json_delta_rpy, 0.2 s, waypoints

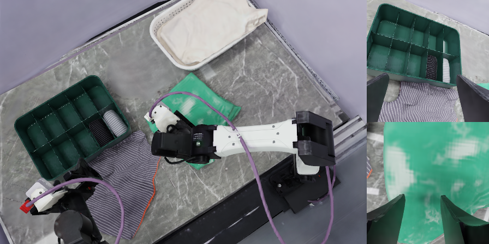R 292 -37 115, 65 -6 -76, 22 -94 26, 45. L 315 272 265, 97 0 -23, 9 -92 39, 86. Camera 56 98 1099, 25 -16 -95, -54 -84 0

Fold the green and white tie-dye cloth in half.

{"right": {"position": {"x": -7.1, "y": 17.5, "z": -19.7}, "rotation": {"roll": -1.3, "pitch": 6.2, "yaw": 2.4}, "grip": 0.51}, "left": {"position": {"x": 0.0, "y": 0.0, "z": 0.1}}}
